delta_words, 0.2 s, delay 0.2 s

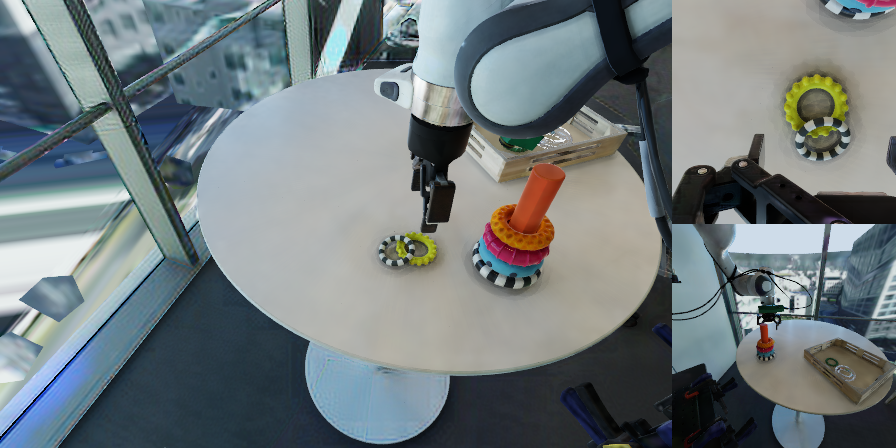R 132 406 415, 2 100 -1, 2 -1 -100, 88. Camera 499, 0 72 69, 100 1 0

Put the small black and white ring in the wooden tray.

R left 29 down 11 near 7 tipaway 1 ccw 3 tipleft 1
